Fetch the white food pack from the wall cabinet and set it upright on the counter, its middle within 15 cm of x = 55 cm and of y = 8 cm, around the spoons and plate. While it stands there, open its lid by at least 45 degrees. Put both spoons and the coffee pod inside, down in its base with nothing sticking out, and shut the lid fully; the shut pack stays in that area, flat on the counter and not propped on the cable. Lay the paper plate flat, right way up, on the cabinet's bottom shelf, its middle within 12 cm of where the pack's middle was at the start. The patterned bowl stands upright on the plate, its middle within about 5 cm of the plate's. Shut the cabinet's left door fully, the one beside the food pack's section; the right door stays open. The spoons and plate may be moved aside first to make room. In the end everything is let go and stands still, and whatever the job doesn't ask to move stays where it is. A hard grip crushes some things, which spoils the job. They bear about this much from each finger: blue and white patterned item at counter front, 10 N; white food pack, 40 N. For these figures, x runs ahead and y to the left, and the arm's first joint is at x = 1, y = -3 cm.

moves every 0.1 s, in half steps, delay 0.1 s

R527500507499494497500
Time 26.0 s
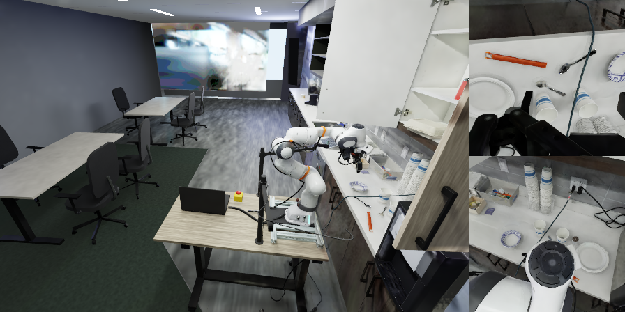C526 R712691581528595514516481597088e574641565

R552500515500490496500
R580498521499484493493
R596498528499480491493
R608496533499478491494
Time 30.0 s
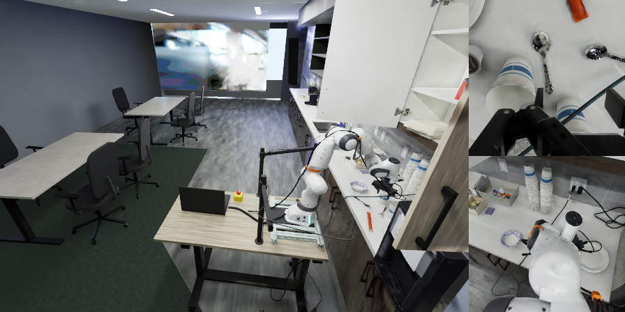C526 R776751580521596519441497581066e665625564

R527560476496488499500
R526554478496488499500
R525546482496490499500
R523538486496490499500
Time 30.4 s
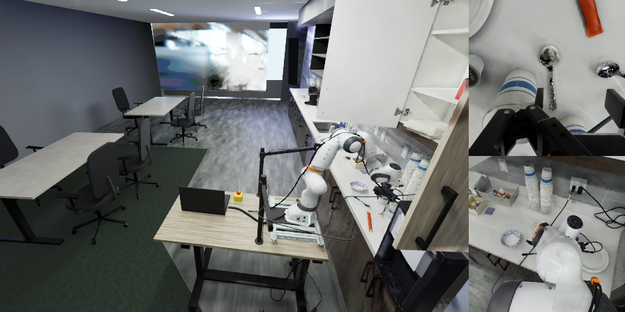C526 R778761577518597518437498577066e672629564

R522532487497492497500
R520526487497492497500
R520520487497492497500
R518516488499494497500
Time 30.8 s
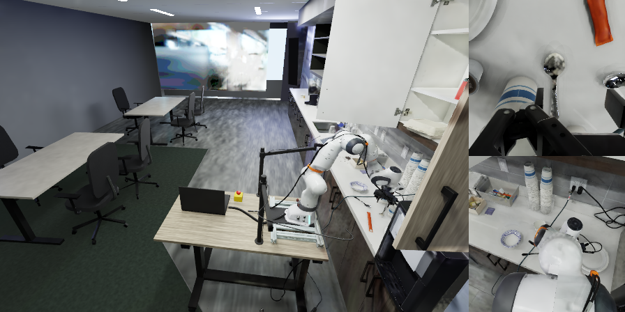C526 R778766576517597517434498575066e676631564

R518514488499494497500
R518514488499494497500
R517514490497494497500
R516508492499496497500
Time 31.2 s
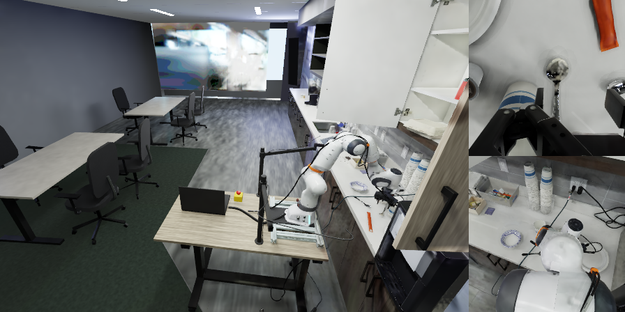C526 R779769575516597516433498574066e678633564

R516504493
R515498495
R515496495500496496500
R513494494500496496500
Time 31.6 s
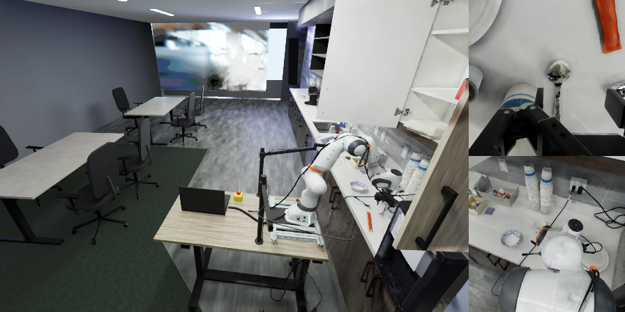C526 R779770575516597516433498574066e679633564

R513494494
R510496496
R507498499
hold
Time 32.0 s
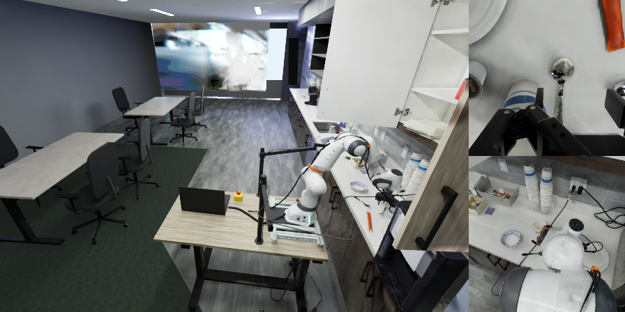C526 R781769574517597516432500573066e679634564

hold
hold
hold
hold
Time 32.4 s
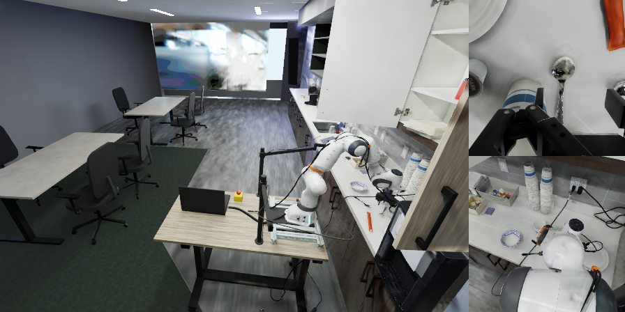C526 R781769574517597517432500573066e680634563

hold
R502514501
R506528502
R510554506
R515576510
R520590515
R522596515
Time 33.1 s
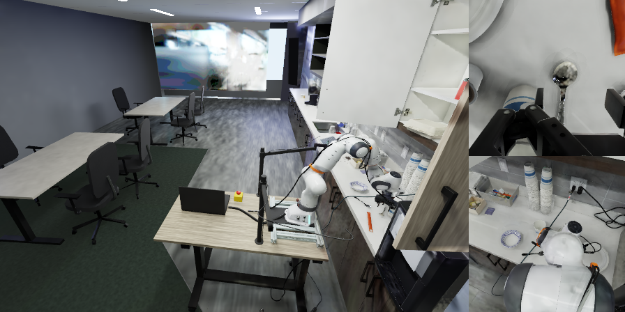C526 R782778575517597516431500573067e684638564

R524584516
R524572516
R519548512
R516530509
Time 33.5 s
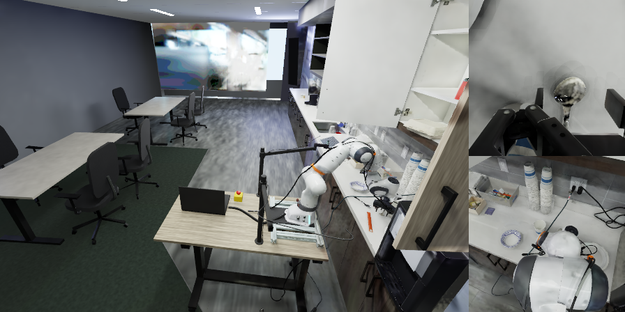C526 R784790577517597515431500573067e692645564

R511518504
R507512503
R506506502
R503504503
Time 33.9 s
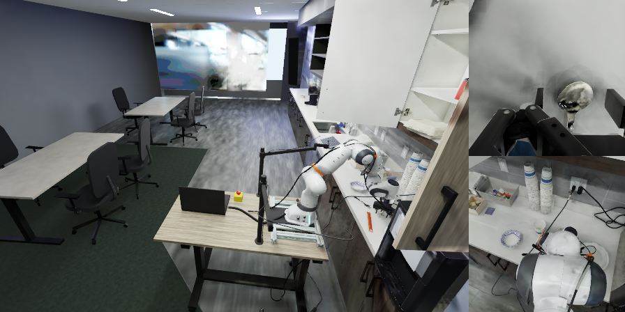C526 R785792577517597516431500573067e694648564

R503502503503502499460
R500500504503502499460
R500500504503502499460
R499500504502502501460
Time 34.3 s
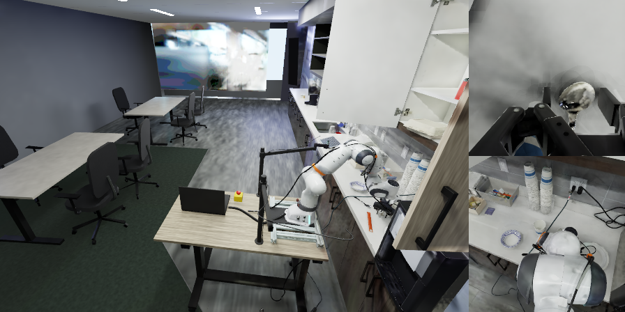C526 R785793578517597516431500573044e694648564

R499500502500502500460
R496502500500500500464
R496502500500500500464
R496502500500500500464
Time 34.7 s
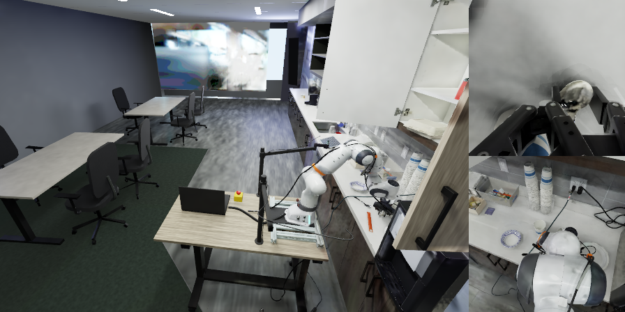C526 R786792578518597516432500573036e694648564

R496502500
R496502500
R496502500
R496502500
R491496496
R485488490
R474470479
R464452466
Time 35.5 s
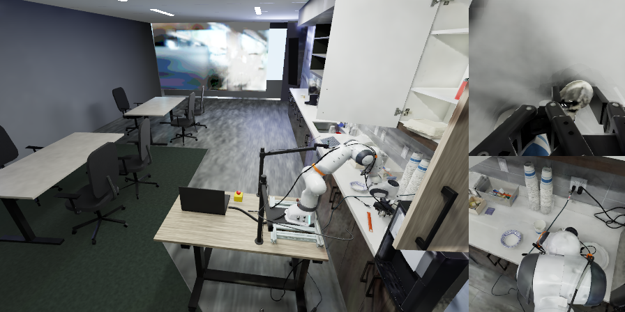C526 R785792578518597516432500573036e693647563

R458426455
R456404448
R464414462
R468434477
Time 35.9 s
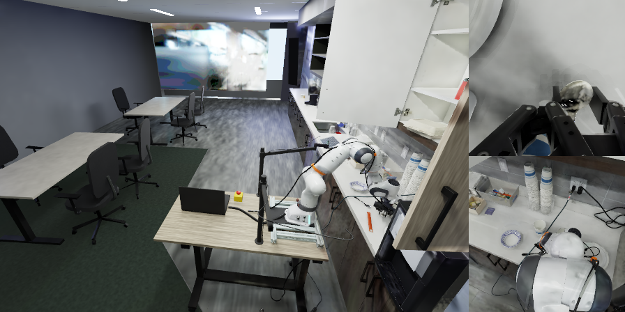C526 R782785571519597516432501574036e690643562

R474458490
R478476495
R486484498
R493490497
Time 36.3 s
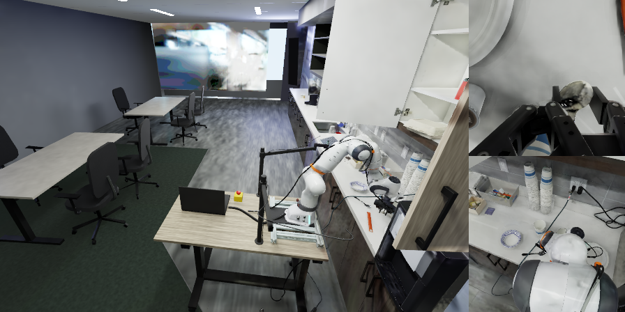C526 R779781571518597516432500573036e685639561

R499494497
R503498497
R503500497
R504502500
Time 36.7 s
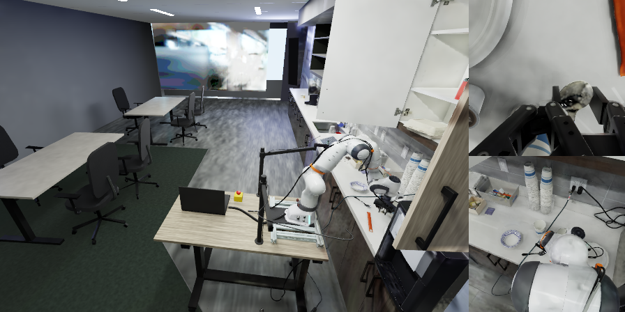C526 R778780570518597516432500573036e684638561

R504502500
R504502500
R504502500
R504502500
R504502500
R504502500
R504502500
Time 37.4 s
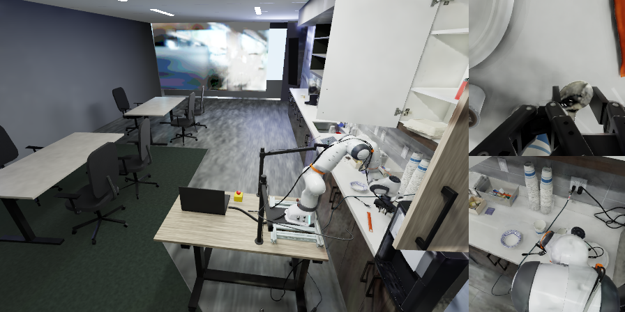C526 R778780570518597516432500573036e684637561

R481506499498510499490
R456508497496518499490
R428512492495530496490
R407512490493538495490
R408504493494538493490
R413494480496544494490
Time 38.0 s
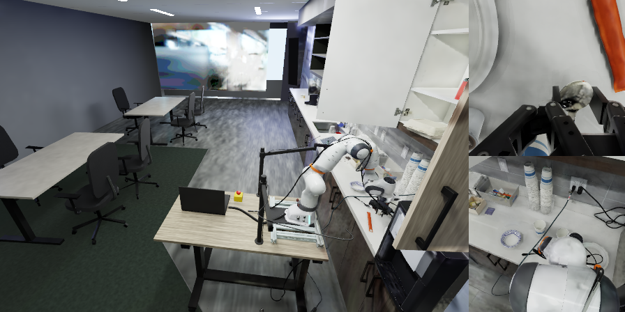C526 R769784568520597512442502581036e682636562

R422488464496550494490
R433484441498556495490
R443482427500558496490
R450480421500560496490
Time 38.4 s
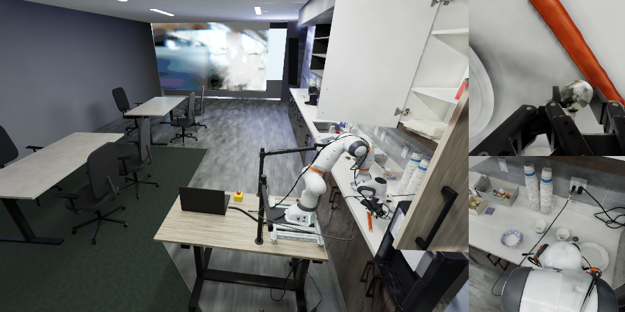C526 R760784562523597506462503592036e679633563

R455480419500560496490
R456480422500560496490
R457482424500558496490
R458482427501558496490
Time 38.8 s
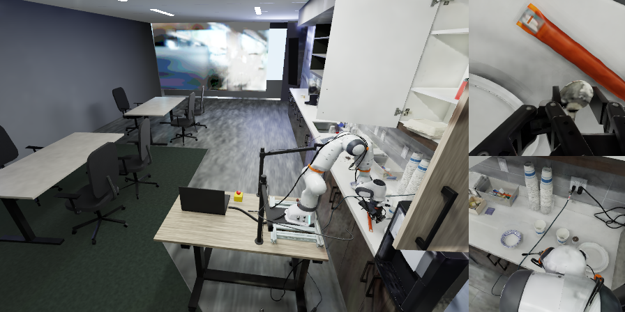C526 R755783550523597500488503599036e676631562

R458482427501558496490
R458482427500560496490
R458482427500560496490
R459482430500560496490
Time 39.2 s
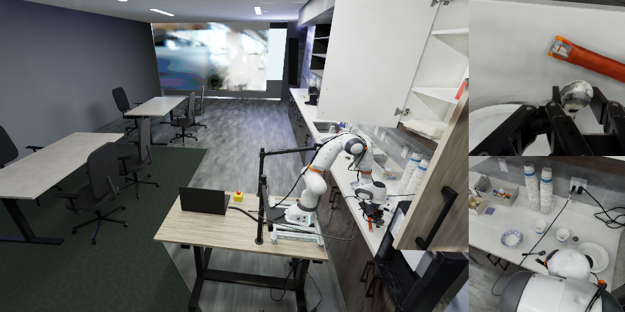C526 R749782538522597495515502599036e674630562

R459482430500558496490
R460482428500558496490
R460484428501558496490
R459484430501560496490
